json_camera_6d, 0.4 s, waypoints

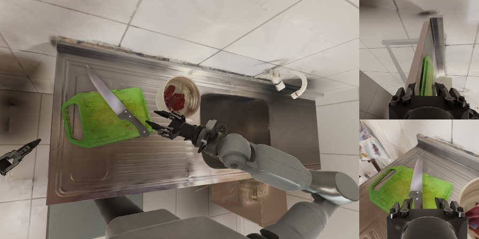R -97 -8 716, -87 -33 38, 50 -67 55, 52. L -428 71 598, 50 -58 64, 64 -26 -73, 44. Camera 903, 50 -10 -86
{"right": {"position": [-0.097, -0.008, 0.716], "rotation": [-0.073, -0.662, -0.745, 0.496, -0.673, 0.549], "gripper": 0.052}, "left": {"position": [-0.428, 0.071, 0.598], "rotation": [-0.589, -0.770, -0.243, 0.635, -0.256, -0.728], "gripper": 0.044}}

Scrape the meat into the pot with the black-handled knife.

{"right": {"position": [-0.091, -0.009, 0.716], "rotation": [-0.060, -0.664, -0.745, 0.496, -0.668, 0.556], "gripper": 0.052}, "left": {"position": [-0.427, 0.070, 0.597], "rotation": [-0.589, -0.770, -0.245, 0.636, -0.254, -0.729], "gripper": 0.044}}
